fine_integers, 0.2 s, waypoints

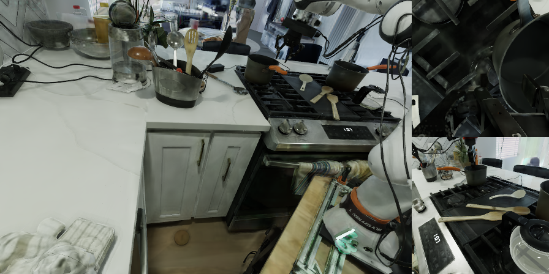R 562 -435 177, 12 2 -99, 98 19 12, 42. Camera 221 625 449, 43 -65 -63, -75 -64 15
56212,-43535,17739,19510,23556,1354,4193

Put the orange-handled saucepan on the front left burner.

56078,-43412,17745,19494,23571,1369,4229
